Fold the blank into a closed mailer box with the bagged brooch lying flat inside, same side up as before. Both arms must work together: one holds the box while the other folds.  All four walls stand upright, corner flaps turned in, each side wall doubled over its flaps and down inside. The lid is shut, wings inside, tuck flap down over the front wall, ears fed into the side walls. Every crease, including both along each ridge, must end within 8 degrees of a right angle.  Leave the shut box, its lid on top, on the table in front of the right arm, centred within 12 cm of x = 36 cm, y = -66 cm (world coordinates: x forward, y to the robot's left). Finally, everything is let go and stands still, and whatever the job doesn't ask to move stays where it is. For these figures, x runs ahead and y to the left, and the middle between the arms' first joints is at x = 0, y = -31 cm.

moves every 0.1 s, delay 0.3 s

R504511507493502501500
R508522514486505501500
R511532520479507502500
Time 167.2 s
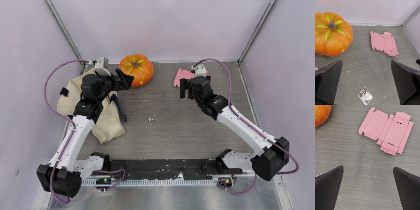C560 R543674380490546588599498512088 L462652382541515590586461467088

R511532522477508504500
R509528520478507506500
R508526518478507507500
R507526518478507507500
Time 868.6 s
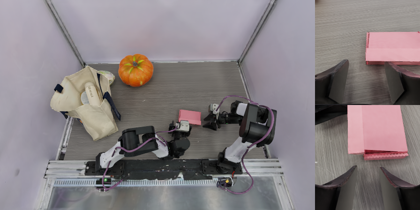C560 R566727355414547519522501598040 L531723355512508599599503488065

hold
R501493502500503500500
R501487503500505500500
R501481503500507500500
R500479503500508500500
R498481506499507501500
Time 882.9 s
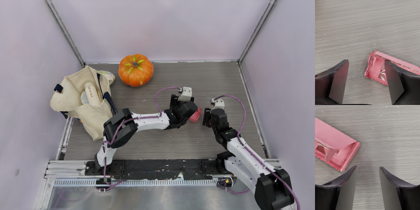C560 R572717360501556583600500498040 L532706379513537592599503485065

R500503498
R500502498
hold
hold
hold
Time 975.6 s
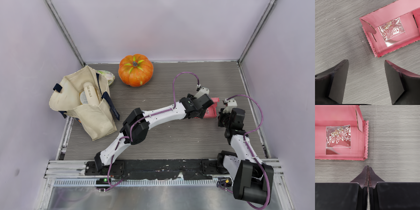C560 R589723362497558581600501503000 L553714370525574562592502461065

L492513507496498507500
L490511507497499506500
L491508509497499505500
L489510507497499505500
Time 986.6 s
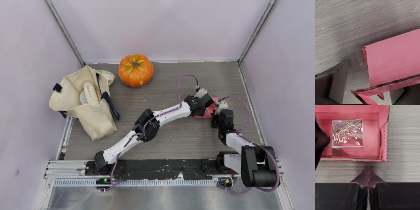C560 R582731364497560580600500504000 L555732380517577562595503470065

R500497503 L495508497499501503500
R500497503 L495509497499501503500
R500497503 L495508497499501503500
R500498502 L495509497499501503500
L495509497499501503500
L495509497499501503500
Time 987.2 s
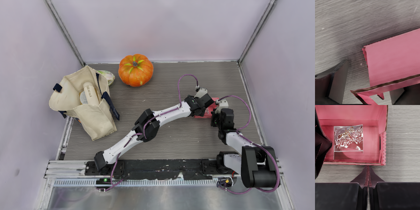C560 R582729366497558581600500504000 L555732380517577562595503470065

L495509497499501503500
L495509497499501503500
L495509497499501503500
R501498498 L495509497499501503500
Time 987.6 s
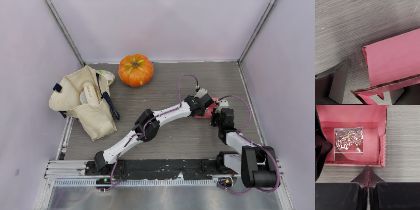C560 R582729366497557582600500504000 L555732380517577562595503470065

R502494498 L495509497499501503500
R504490500 L495509497499501503500
R505489501 L495508497499501503500
R504496502496500500500 L495509497499501503500
R502504501495499500500 L495509497499501503500
R500509501494499500500 L495509497499501503500
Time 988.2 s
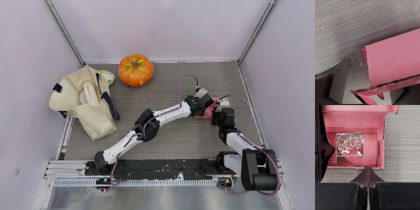C560 R582725368497554584600500503000 L555732380517577562595503470065

R500511502494499500500 L495509497499501503500
R500508502496499500500 L495508497499501503500
R501506502 L495509497499501503500
R501507502 L495508497499501503500
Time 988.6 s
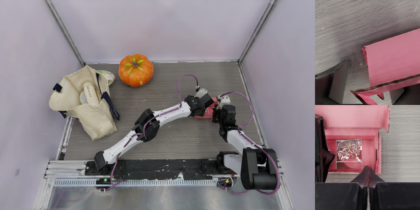C560 R582723370498555583600500502000 L555732380517577562595503470065

R501507502 L495509497499501503500
R500507501 L495508497499501503500
R501506500 L495509497499501503500
R501506499 L495509497499501503500
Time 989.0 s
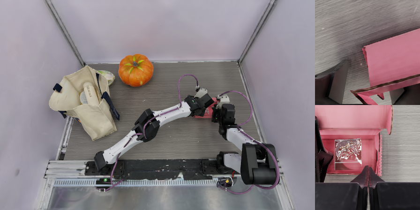C560 R582725370498557582600500502000 L555732380517577562595503470065

R501507498 L495509497499501503500
R501508497 L495509497499501503500
R501508496 L495508497499501503500
R501508495 L495509497499501503500
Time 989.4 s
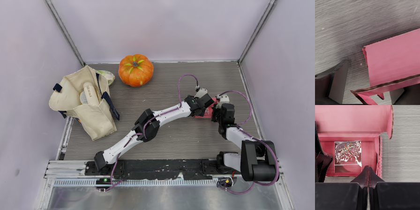C560 R582725372498556583600500502000 L555732380517577562595503470065

R500508494 L495509497499501503500
R501508494497499500500 L495509497499501503500
R501508494 L495508497499501503500
R500507494 L495509497499501503500
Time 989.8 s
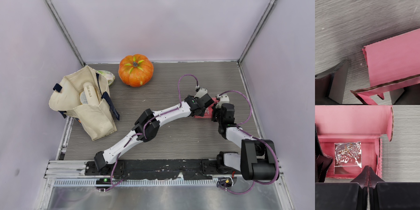C560 R582725372498556583600500502000 L555732380517577562595503470065

R499507495 L495509497499501503500
R499506495 L495509497499501503500
R499505496 L495509497499501503500
R500503497 L495508497499501503500
R500502498 L495508497499501503500
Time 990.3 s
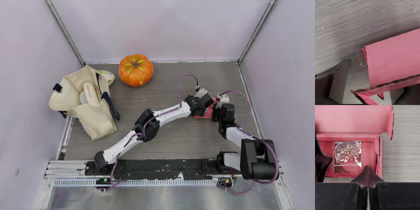C560 R583726372497556583600500503000 L555732380517577562595503470065

R500502498 L495509497499501503500
R500502498 L495509497499501503500
L495509497499501503500
L495509497499501503500
L495509497499501503500
L495509497499501503500
L495509497499501503500
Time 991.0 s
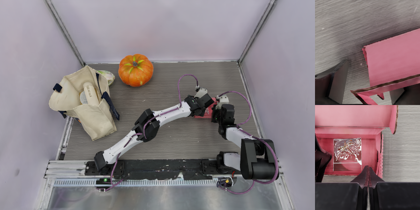C560 R582727371497557582600500504000 L555732380517577562595503470065

L495509497499501503500
L495509497499501503500
R500500501 L495509497499501503500
R500501500 L495509497499501503500
L495509497499501503500
R501501499 L495509497499501503500
L495509497499501503500
R500500499 L495509497499501503500
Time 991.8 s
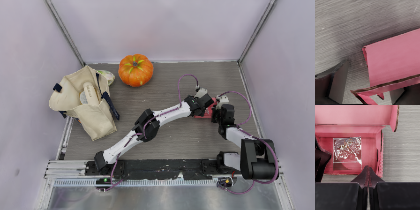C560 R582727370497558581600501504000 L555732380517577562595503470065

R500500498 L495509497499501503500
R500500498 L495509497499501503500
R501500498 L495509497499501503500
R501500498 L495508497499501503500
L495509497499501503500
L495509497499501503500
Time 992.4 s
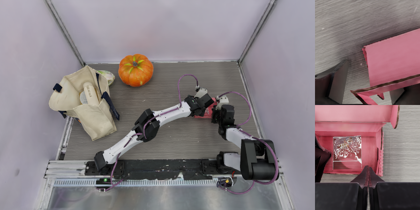C560 R582728370497558581600501504000 L555732380517577562595503470065

L495508497499501503500
L495509497499501503500
L495509497499501503500
L495509497499501503500
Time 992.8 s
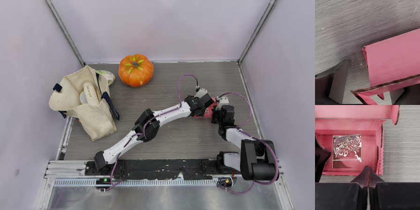C560 R582728369497558581600501503000 L555732380517577562595503470065

L495509497499501503500
L495508497499501503500
R499497501 L495509497499501503500
R499494502 L495509497499501503500
R501490504 L495509497499501503500
R502487507 L495508497499501503500
R506487511499500500500 L495509497499501503500
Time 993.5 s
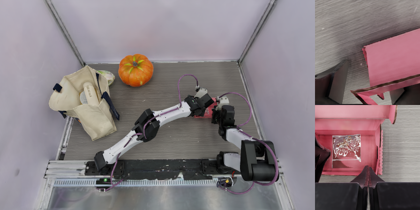C560 R583728369497558581600501503000 L555732380517577562595503470065

R508486514498499500500 L495509497499501503500
R507488514 L495508497499501503500
R505492512497499500500 L495509497499501503500
R504495510496498500500 L495509497499501503500
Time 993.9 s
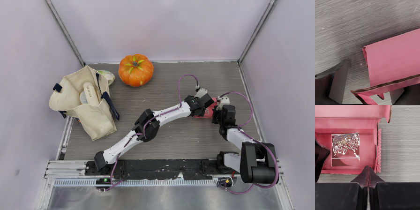C560 R584727369498559580600501503000 L555732380517577562595503470065

R505495511496499500500 L495509497499501503500
R505493510 L495509497499501503500
R502495508 L495508497499501503500
R500497507 L495509497499501503500
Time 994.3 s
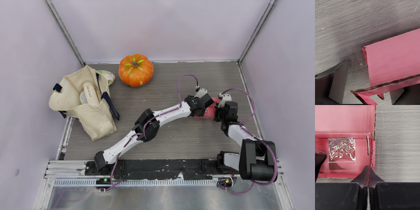C560 R586725371497562579600501503000 L555732380517577562595503470065

R500497508 L495509497499501503500
R500498508 L495509497499501503500
R500497508 L495509497499501503500
R500497508 L495508497499501503500
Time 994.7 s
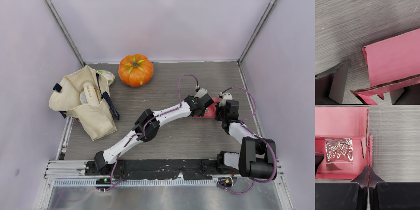C560 R587726371498564577600501502000 L555732380517577562595503470065

R500497507 L495508497499501503500
R500497507 L495509497499501503500
R500497507 L495509497499501503500
R500498506 L495509497499501503500
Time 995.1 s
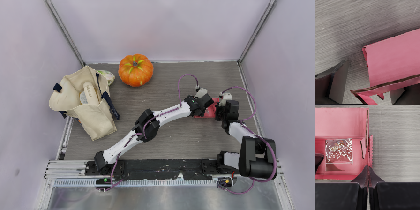C560 R587726372497563577600501503000 L555732380517577562595503470065

R500498505 L495508497499501503500
R500498503 L495509497499501503500
R500498502 L495509497499501503500
R500498501 L495508497499501503500
R500498501 L495508497499501503500
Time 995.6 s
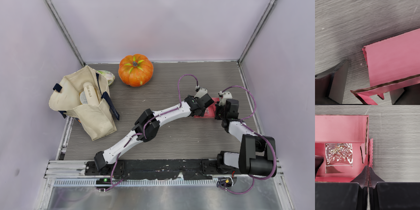C560 R587726373497563577600501503000 L555732380517577562595503470065

R500498501 L495508497499501503500
R500498501 L495509497499501503500
R500498501 L495509497499501503500
R500498501 L495509497499501503500
R500498501 L495509497499501503500
R500498501 L495509497499501503500
R500498501 L495509497499501503500
R500498501 L495509497499501503500
R500498501 L495509497499501503500
R500498501 L495509497499501503500
L495509497499501503500
L495509497499501503500
L495509497499501503500
L495509497499501503500
L495509497499501503500
R501498500 L495509497499501503500
R502498500 L495509497499501503500
R503498500 L495508497499501503500
R504500499 L495508497499501503500
R503502498 L495509497499501503500
R503503498 L495509497499501503500
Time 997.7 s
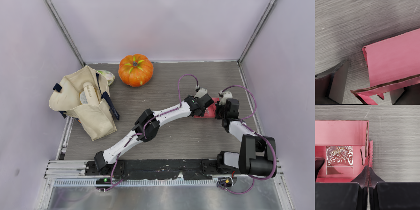C560 R587724374497562578600501503000 L555732380517577562595503470065

R502504498 L495509497499501503500
R501505497 L495509497499501503500
R500506497 L495509497499501503500
R500507497 L495509497499501503500
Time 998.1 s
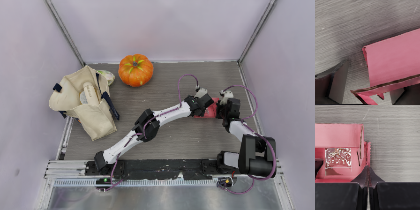C560 R588724374497562579600501503000 L555732380517577562595503470065

R500507497 L495508497499501503500
R500508497 L495509497499501503500
R500509497 L495508497499501503500
R500509497 L495509497499501503500
R500509497 L495509497499501503500
R500510497 L495509497499501503500
R500510497 L495509497499501503500
R500509496 L495509497499501503500
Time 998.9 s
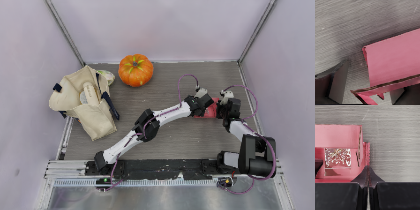C560 R588724374497561579600501503000 L555732380517577562595503470065

R500507496 L495509497499501503500
R500505496 L495509497499501503500
R500505496 L495509497499501503500
R499504496 L495509497499501503500
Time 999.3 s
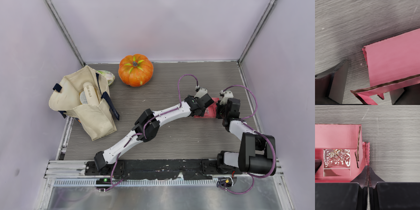C560 R588725375497562578600501503000 L555732380517577562595503470065

R500503498 L495509497499501503500
R500502498 L495508497499501503500
R500502498 L495509497499501503500
R500501499 L495509497499501503500
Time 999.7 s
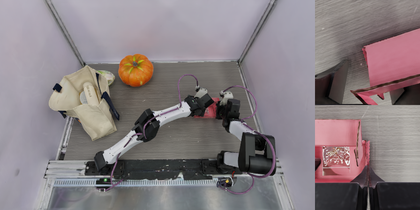C560 R588726374497562578600501503000 L555732380517577562595503470065

R500501498 L495509497499501503500
R500501498 L495508497499501503500
R500502498 L495508497499501503500
R500502498 L495509497499501503500
R500502498 L495509497499501503500
R500501498 L495509497499501503500
R500501499 L495509497499501503500
R499501499 L495509497499501503500
R499501499 L495509497499501503500
R500501499 L495509497499501503500
L495508497499501503500
L495509497499501503500
L495509497499501503500
L495509497499501503500
L495509497499501503500
L495508497499501503500
L495509497499501503500
R499501499 L495509497499501503500
R499501499 L495509497499501503500
R499501499 L495509497499501503500
R500501499 L495508497499501503500
R499502499 L495509497499501503500
R499502499 L495509497499501503500
R498501499 L495508497499501503500
R498502499 L495509497499501503500
R498501499 L495509497499501503500
R498502499 L495509497499501503500
R498501499 L495509497499501503500
R498501499 L495509497499501503500
R498501499 L495509497499501503500
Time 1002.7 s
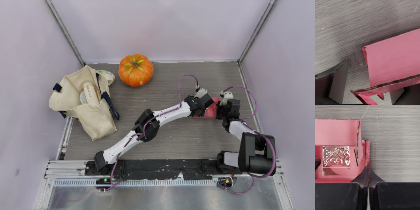C560 R588726374497562578600501503000 L555732380517577562595503470065

R499501499 L495509497499501503500
R499501499 L495509497499501503500
L495509497499501503500
L495509497499501503500
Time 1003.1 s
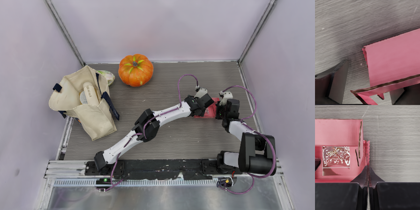C560 R588726374498562578600500503000 L555732380517577562595503470065

L495509497499501503500
L495509497499501503500
L495509497499501503500
L495509497499501503500
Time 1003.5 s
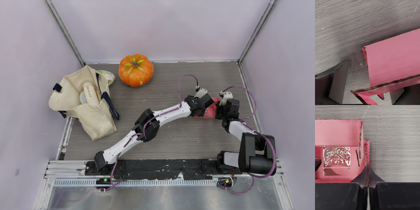C560 R588726374498562578600501503000 L555732380517577562595503470065

L495508497499501503500
L495509497499501503500
L495509497499501503500
L495509497499501503500
L495509497499501503500
L495509497499501503500
L495509497499501503500
L495508497499501503500
L495509497499501503500
L495509497499501503500
R499501499 L495509497499501503500
L495509497499501503500
R499501499 L495509497499501503500
R498501499 L495509497499501503500
R498501499 L495509497499501503500
R498501499 L495509497499501503500
L495509497499501503500
L495509497499501503500
L495508497499501503500
L495509497499501503500
L495509497499501503500
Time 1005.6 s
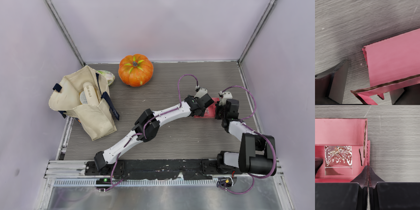C560 R587726374497562578600501503000 L555732380517577562595503470065

L495509497499501503500
L495509497499501503500
L495509497499501503500
L495509497499501503500
L495509497499501503500
L495509497499501503500
R500499500 L495509497499501503500
R500498501 L495509497499501503500
R500496500 L495509497499501503500
R500493500 L495509497499501503500
R500490500 L495508497499501503500
R500487500 L495509497499501503500
R501487503 L495509497499501503500
R501487506 L495509497499501503500
R501487509 L495508497499501503500
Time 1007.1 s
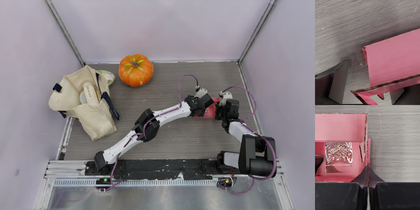C560 R587726372497564577600501503000 L555732380517577562595503470065

R502486510503499499500 L495508497499501503500
R502486510503499499500 L495509497499501503500
R502486510503500499500 L495509497499501503500
R502487511504500499500 L495509497499501503500
